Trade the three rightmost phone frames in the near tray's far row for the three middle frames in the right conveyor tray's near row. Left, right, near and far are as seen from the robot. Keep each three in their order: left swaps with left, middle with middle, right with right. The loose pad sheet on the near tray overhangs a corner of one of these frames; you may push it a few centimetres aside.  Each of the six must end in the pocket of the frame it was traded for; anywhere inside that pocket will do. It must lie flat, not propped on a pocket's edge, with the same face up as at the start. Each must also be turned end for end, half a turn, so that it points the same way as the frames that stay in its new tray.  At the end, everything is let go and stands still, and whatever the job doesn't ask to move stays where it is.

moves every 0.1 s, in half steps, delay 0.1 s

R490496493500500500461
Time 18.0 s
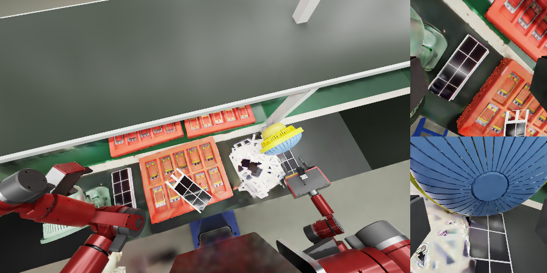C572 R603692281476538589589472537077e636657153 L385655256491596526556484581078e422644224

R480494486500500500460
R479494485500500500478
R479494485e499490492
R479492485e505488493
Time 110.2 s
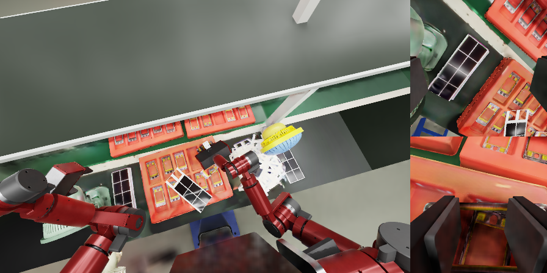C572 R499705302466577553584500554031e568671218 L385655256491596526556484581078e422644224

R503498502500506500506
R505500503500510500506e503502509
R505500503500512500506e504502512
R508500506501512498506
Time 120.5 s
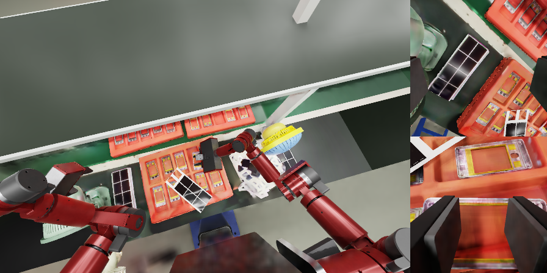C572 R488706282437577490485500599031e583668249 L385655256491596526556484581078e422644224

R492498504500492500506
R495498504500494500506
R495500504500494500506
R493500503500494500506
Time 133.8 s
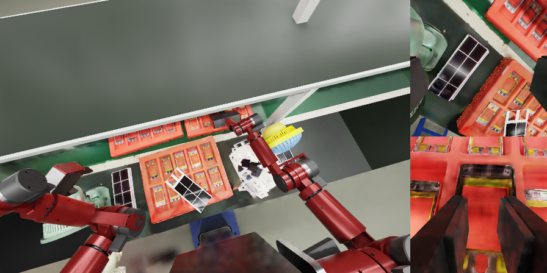C572 R520716355480574564596500530020e576655257 L385655256491596526556484581078e422644224

R499498502500500500507
R500500500500500500507
R500498500500500500507
R501502498500500500507
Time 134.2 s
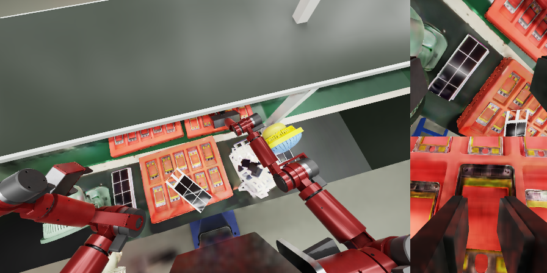C572 R520716355480574564596500530020e576655258 L385655256491596526556484581078e422644224

R499500502500500500507
R500500500500500500507
R500498500500500500507
R501502498500500500507
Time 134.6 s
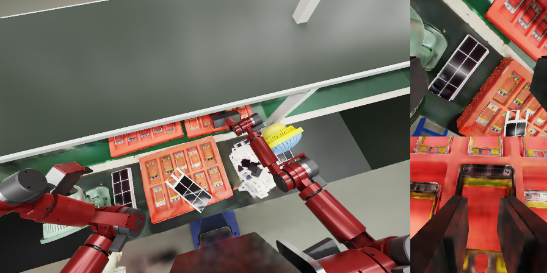C572 R520716355480574564596500530020e576655257 L385655256491596526556484581078e422644224

R499498502500500500507
R500502500500500500507
R500498500500500500507
R501502498500500500507
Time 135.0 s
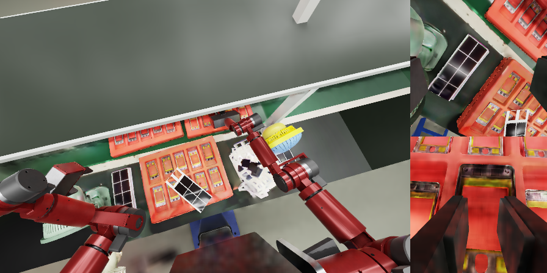C572 R520716355480574564596500530020e576655258 L385655256491596526556484581078e422644224

R499500502500500500507
R500502500500500500507
R500498500502500501507
R501502498500500500507
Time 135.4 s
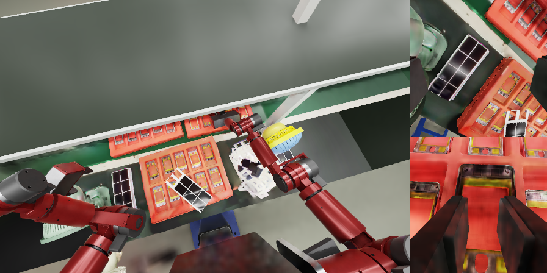C572 R519716355480574564596500530020e576655257 L385655256491596526556484581078e422644224

R500500500500500500507
R500498500500500500507
R499512502500500500507
R495524504501500498507
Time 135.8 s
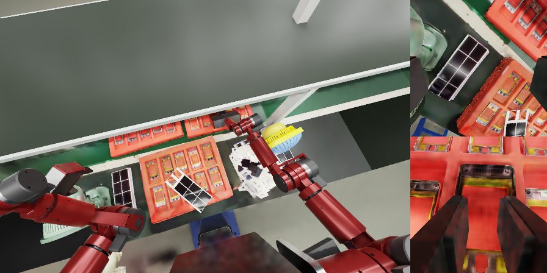C572 R519717355480574564595501530020e576655258 L385655256491596526556484581078e422644224

R498516503500500497507
R499514502498500499507
R500518500500500500507
R500512500500500500507
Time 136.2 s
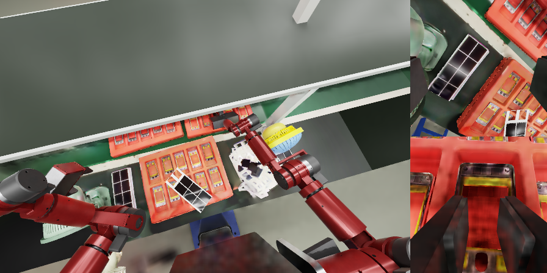C572 R519721356480574564596500530020e576652260 L385655256491596526556484581078e422644224

R500510500500500500507
R500508500500500500507
R500504500500500500496
hold
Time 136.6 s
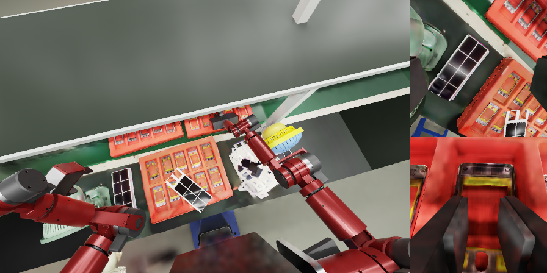C572 R519723356480574564596500530020e575651261 L385655256491596526556484581078e422644224

hold
hold
hold
hold
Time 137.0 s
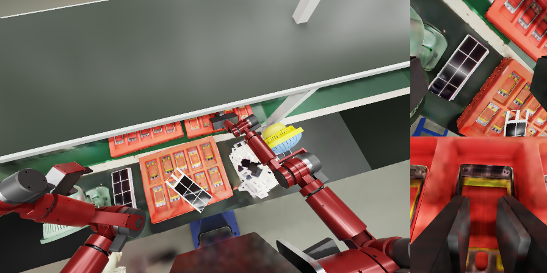C572 R519723356480574564595500530018e575651261 L385655256491596526556484581078e422644224

R500494500
R500488500
R501484498
R500478500
R500476500500500500520
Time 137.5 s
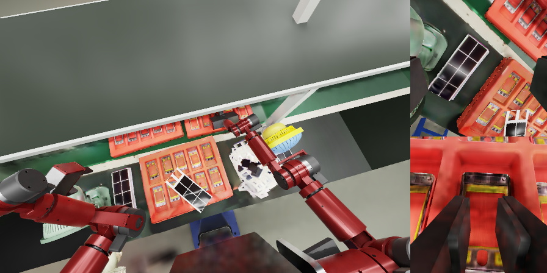C572 R519720356480574564595500530018e576652259 L385655256491596526556484581078e422644224

R500474500500500500520
R498474499500500500505
R500486500
hold
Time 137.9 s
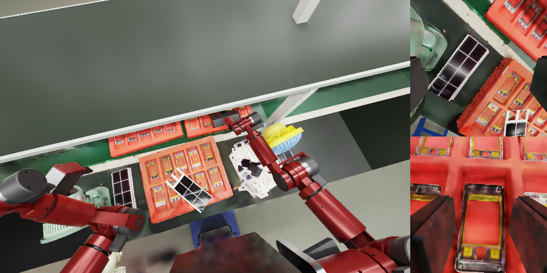C572 R519714356481574564596499530038e576654258 L385655256491596526556484581078e422644224

hold
hold
R536498511497510500500e509504501
R607496528491530499500e524510507
R621498529491534499500e528510509
